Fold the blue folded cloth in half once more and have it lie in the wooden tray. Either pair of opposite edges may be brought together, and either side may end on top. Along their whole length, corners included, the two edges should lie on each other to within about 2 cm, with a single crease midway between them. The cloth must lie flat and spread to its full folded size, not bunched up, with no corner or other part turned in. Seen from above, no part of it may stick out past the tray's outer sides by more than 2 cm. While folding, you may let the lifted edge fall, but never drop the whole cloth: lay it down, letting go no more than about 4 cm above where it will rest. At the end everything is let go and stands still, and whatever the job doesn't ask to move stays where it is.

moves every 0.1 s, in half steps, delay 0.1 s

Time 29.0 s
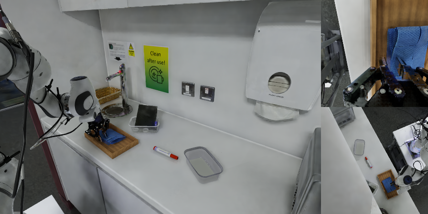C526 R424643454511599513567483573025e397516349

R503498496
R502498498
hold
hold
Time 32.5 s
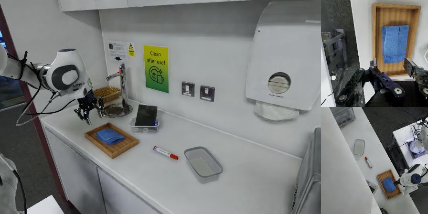C526 R421614450511599513567483572059e373517334

hold
hold
hold
hold
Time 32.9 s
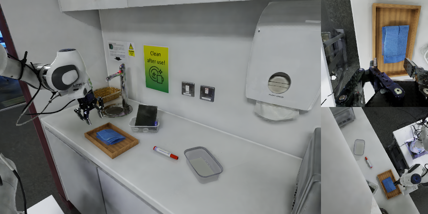C526 R421614450511599513567483572059e373517334

done
